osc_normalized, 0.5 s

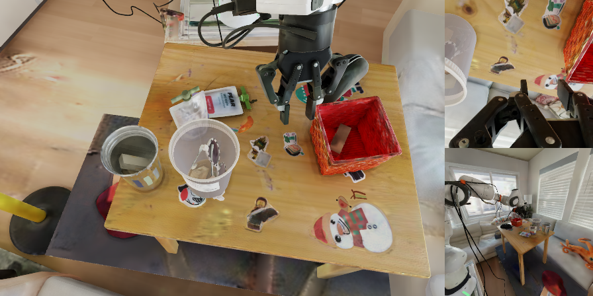R 722 59 159, 43 6 -90, -19 98 -3, 42. Camera 989 -67 557, -46 0 -89, 1 100 -1

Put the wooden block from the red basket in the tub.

[-0.066, 0.368, -0.155, 0.030, 0.205, -0.514, 0.06]
